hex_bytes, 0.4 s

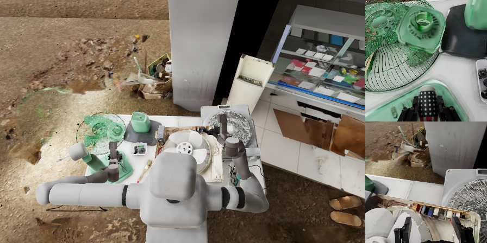R 178 1083 604, -33 57 75, 94 20 27, 70. L -443 1276 506, -21 67 71, 98 18 12, 32. Camera 1347, 1 86 51, 100 -1 0

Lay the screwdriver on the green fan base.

7F279D8328227C78130007A880484D800800800C84
